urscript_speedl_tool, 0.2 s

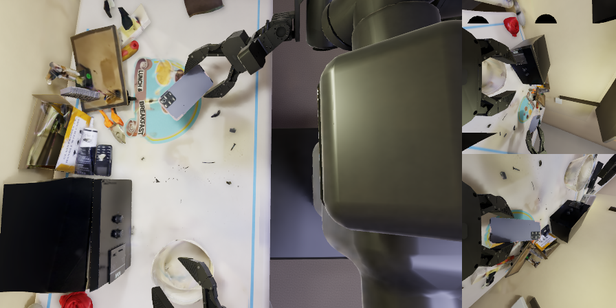R -89 667 306, -76 58 -27, -60 -50 62, 72. L -134 618 -152, -68 36 64, 66 -8 75, 78. Camera 788, 0 98 17, 100 0 0

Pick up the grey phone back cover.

speedl(in_tool([0.229, -0.061, 0.086, -0.27, 0.71, -1.18]), a=5) # right
rq_move(113) # right
speedl(in_tool([0.037, 0.068, -0.006, -0.78, -0.13, 0.18]), a=5) # left
rq_move(97) # left
